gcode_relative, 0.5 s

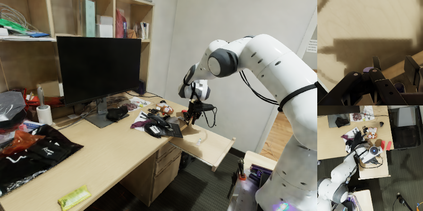R 452 506 10, 0 2 -100, -84 54 1, 38. Camera -580 163 603, 78 47 -42, 55 -83 11

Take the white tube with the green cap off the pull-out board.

G91 G1 X-25.9 Y-61.7 Z-15.8 A3.2 B-2.5 C-29.4 S46.4
